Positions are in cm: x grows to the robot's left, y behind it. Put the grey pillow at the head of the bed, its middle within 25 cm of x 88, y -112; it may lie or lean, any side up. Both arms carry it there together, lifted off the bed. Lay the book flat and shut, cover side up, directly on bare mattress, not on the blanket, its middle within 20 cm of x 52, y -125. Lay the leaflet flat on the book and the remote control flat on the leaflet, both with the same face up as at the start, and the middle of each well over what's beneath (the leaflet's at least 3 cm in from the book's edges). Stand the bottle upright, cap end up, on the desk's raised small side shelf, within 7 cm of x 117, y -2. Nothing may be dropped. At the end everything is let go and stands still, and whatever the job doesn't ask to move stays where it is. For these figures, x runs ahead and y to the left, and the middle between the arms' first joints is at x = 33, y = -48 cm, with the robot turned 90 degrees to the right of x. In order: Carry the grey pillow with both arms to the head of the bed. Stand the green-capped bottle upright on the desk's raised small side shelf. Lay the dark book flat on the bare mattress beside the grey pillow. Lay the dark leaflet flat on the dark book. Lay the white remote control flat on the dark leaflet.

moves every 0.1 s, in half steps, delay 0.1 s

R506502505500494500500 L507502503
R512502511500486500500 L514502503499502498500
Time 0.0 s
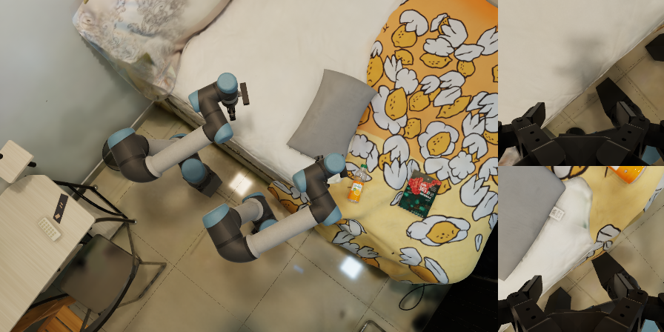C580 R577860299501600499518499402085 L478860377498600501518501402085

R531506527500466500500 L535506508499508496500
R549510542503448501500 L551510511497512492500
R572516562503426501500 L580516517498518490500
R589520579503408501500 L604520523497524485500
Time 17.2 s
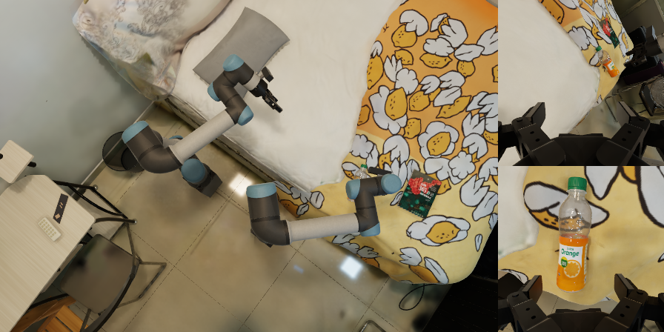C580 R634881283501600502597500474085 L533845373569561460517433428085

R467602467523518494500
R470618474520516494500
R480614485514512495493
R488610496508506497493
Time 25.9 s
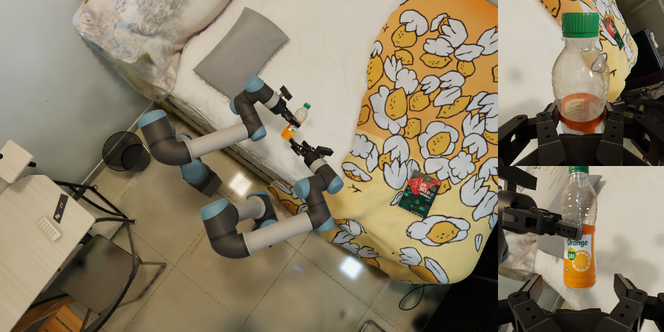C580 R554863340456546577574567502084 L555865361570559460517431429047

hold
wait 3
R506502498499500498500 L491496508504496502490
R514502495 L480490516508492502490
R534502486495502496500 L451476541520482501490
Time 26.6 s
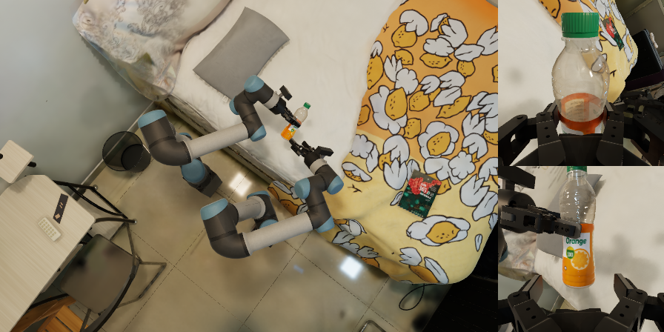C580 R554863340456546577574567502084 L555864361571559460517431429047

R554502477491502494500 L424464562532474500490
R583504465487504492500 L389450592544464501490
R606506453483504490500 L362440613554456501490
R628506443480506489500 L343430628562450501490
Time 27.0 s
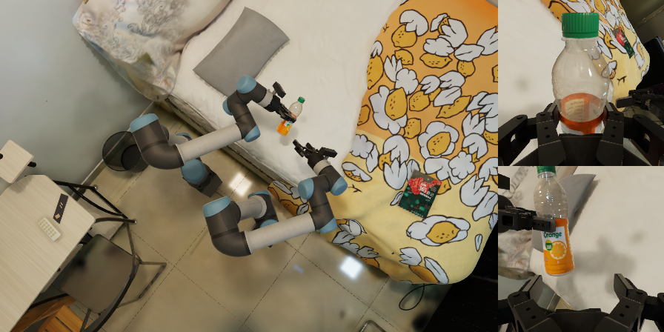C580 R560863337458550576576565499084 L548859368574562475524440424047

R644508434478506489500 L330426638567446502490
R653508430476506487500 L322424640567444502490
R660508428475506485500 L317424639566442503490
R663508426475506485500 L312426636562440505490
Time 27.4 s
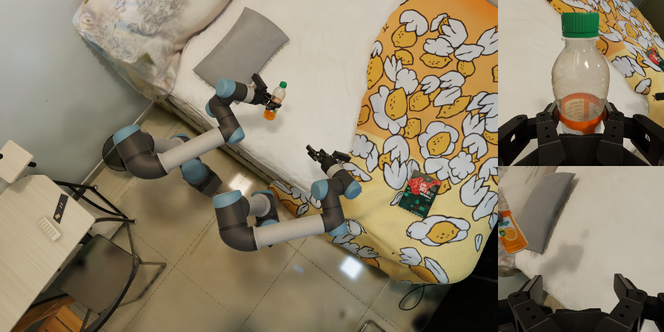C580 R576864330463559572579561491084 L529850384576564509542462417047

R664508425475508485500 L306428630559440505490
R666508426475508485500 L300432622553438507490
R666508426475508485500 L294436617546436507490
R666508426474508487500 L288442606539436507490
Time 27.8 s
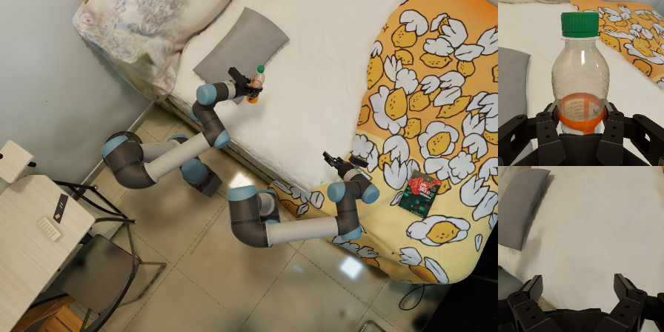C580 R595865321468568566582555483084 L506840400569559543562483424047

R667510425474508487500 L283446597535434508490
R667510425474508487500 L278452586527434508490
R667510425475506485500 L273458580520432508490
R667510425475506485500 L269464570512432506490
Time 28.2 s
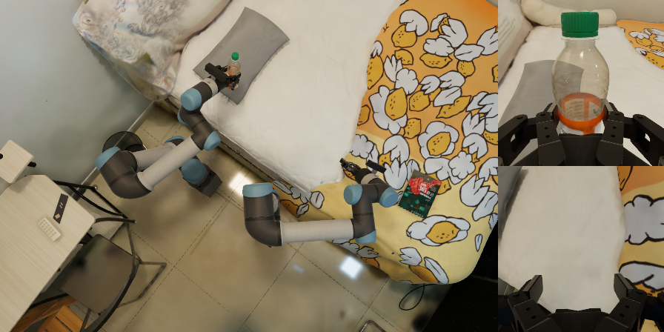C580 R612866314474575560584549476084 L484833411554552566579494439047

R667508425475506485500 L265470561506430505490
R667508425475508485500 L264472552501430504490
R667508425474508487500 L262472546498430504490
R667510425474508487500 L259474536497430502490
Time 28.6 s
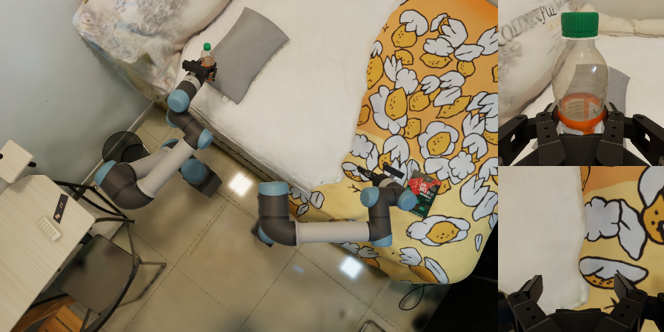C580 R635867304481583552586540468084 L453828420529550582594499467047

R667510425473508485500 L258474527497428502490
R666510426474508484500 L257476511496428501490
R666510426474508484500 L258478498496428501490
R666510426475508485500 L259478480496428501490
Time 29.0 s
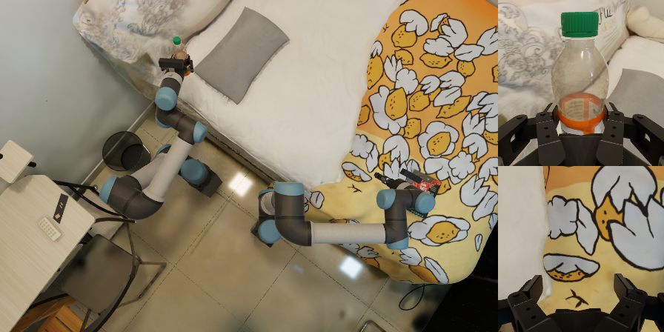C580 R654868295488590542587530461084 L424825424504550586600499496047

R667510425475508485500 L261480464496428501490
R667510425475508485500 L264482445496428501490
R667510425475508485500 L268482430496428501490
R666510424474506487500 L275484411496430501490
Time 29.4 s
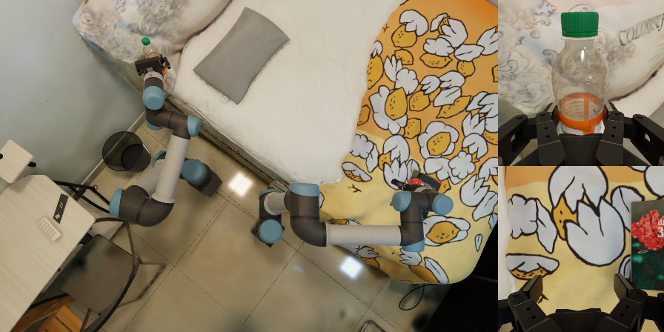C580 R674869286495594533587520456084 L395822421478552583597499526047

R666510424474506487500 L280486397496432501490
R661510427475506485500 L290488380497434499490
R656510430476506487500 L297490369497436499490
R638510439479506488500 L306492357497438499490
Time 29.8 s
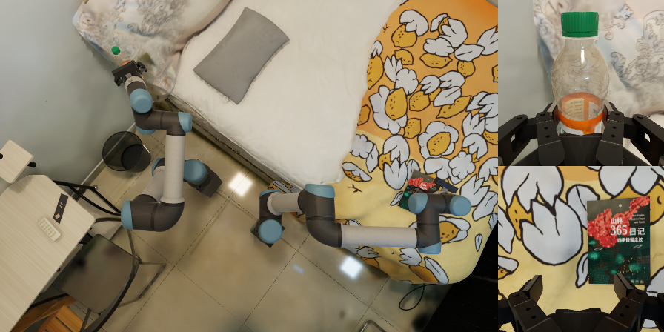C580 R693869277501597523587510452084 L368820409455552573585500552047

R622510444482506491500 L310492349498438501490
R592510458485506493500 L314494344498440501490
R570508468489504495500 L317494342498440501490
R544508479493502497500 L318494339499442498490
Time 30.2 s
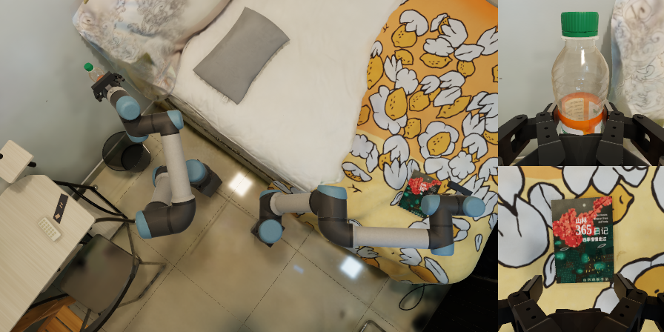C580 R708870271506599515586502450084 L345818391438552559569500573047

R526506489 L319494338499442498490
R514506493 L319494338499442498490
R508506497 L319494338500442500490
R504506499 L332494349500446500490
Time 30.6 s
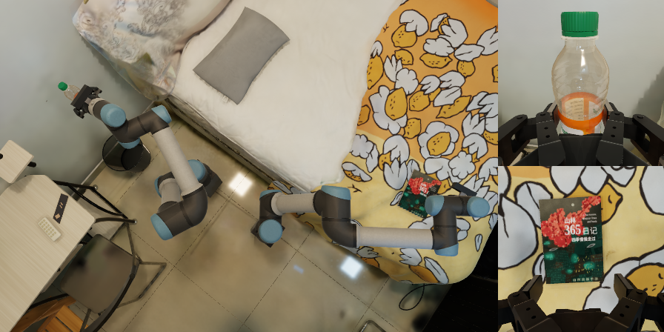C580 R712870269507599513586500449084 L323817372426553542549500587047

R502506499 L344494360500450500490
R502506499 L376496389499460498490
R500504500 L403498414499468498490
L437500444499480498490
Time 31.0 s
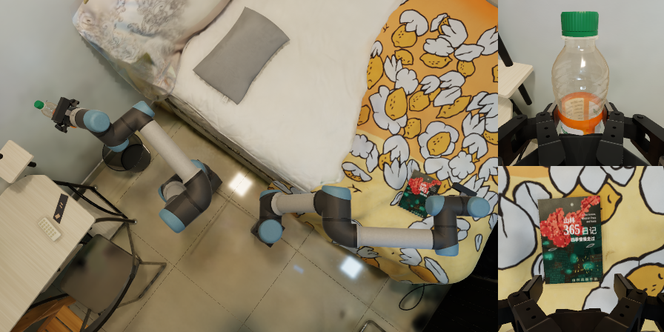C580 R713870269507599513586500449084 L305816355419553525529500596047

L461502469499488498490
L479504483
L488504494
L493504497
